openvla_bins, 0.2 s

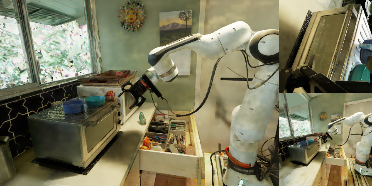R -84 54 832, -71 68 -16, -63 -72 -29, 88. Camera 543, -3 -97 -24

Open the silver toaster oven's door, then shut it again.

137 124 157 120 154 143 255
